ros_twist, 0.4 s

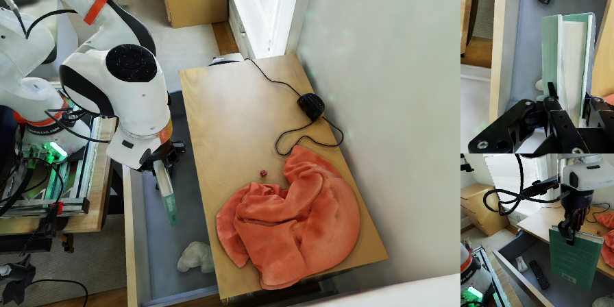R 336 -222 193, -8 -1 -100, 96 26 -8, 26. Camera 479 -539 843, 4 47 -88, 100 -6 1

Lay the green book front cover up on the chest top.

twist: {linear: {x: 0.058, y: 0.088, z: 0.075}, angular: {x: 0.25, y: -0.20, z: 0.35}}
gripper: {position: 0.000}
